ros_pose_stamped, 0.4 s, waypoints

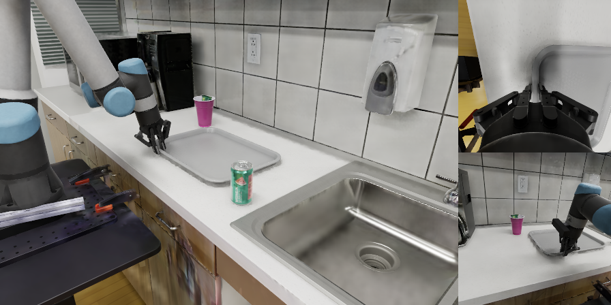R 407 91 31, 22 0 -98, 98 0 22, 15. Camera -69 -855 467, 59 70 -40, 77 -64 0
pose: {position: {x: 0.4066, y: 0.0912, z: 0.0307}, orientation: {x: 0.702, y: 0.704, z: 0.078, w: 0.079}}
gripper: {position: 0.0151}

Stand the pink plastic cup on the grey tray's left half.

pose: {position: {x: 0.4083, y: 0.0930, z: 0.0299}, orientation: {x: 0.704, y: 0.702, z: 0.077, w: 0.079}}
gripper: {position: 0.0380}
